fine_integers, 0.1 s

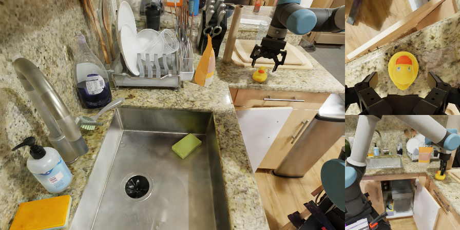R 596 -231 213, 0 0 -100, 87 50 0, 85. Camera 142 596 663, 60 -42 -68, -54 -84 3
59580,-23107,21255,15685,27214,6,8467

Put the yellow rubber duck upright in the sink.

59476,-22930,18036,15911,27178,13,8465
